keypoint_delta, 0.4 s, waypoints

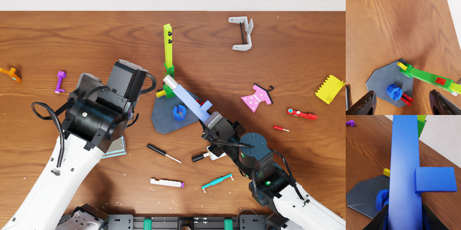R 88 737 249, -56 32 76, 71 -29 64, 26. L -122 643 278, -7 81 58, 42 -50 76, 48. Camera 909, 0 94 33, 100 0 0

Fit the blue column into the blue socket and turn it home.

R449501523484473489440483459 L502502502498502499498500498
